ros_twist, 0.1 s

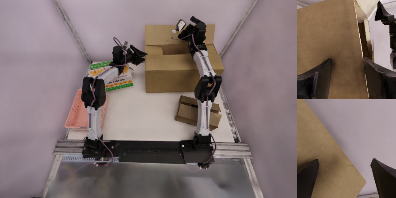R 702 -314 360, 100 7 3, 0 -44 90, 86. L 571 18 237, 65 -75 -11, -15 -27 95, 51. Camera -128 -5 838, 50 -1 -87, -2 -100 -1

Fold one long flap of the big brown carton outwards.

right_twist: {linear: {x: 0.002, y: -0.001, z: -0.020}, angular: {x: 0.04, y: -0.01, z: -0.01}}
right_gripper: {position: 0.086}
left_twist: {linear: {x: 0.000, y: 0.000, z: 0.000}, angular: {x: 0.00, y: 0.00, z: 0.00}}
left_gripper: {position: 0.050}
